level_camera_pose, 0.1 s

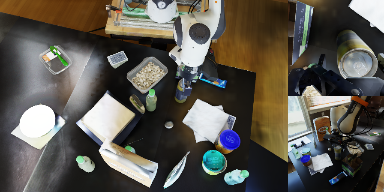R 175 882 491, 0 100 1, -1 1 -100, 88. Camera 1001, 0 89 45, 100 0 0
R544721373500600501499501400088

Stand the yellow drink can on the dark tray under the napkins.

R544722371500600501499501400048
